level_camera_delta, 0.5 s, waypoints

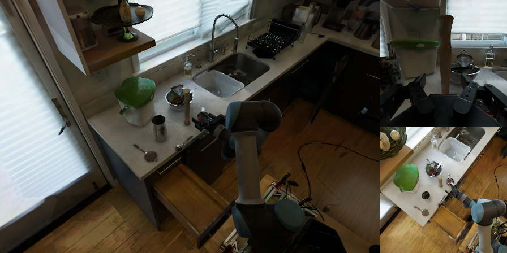R 48 935 966, -69 3 72, 72 0 69, 68. Camera 1079, 0 73 69, 100 0 0

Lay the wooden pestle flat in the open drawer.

R440499571503500502501
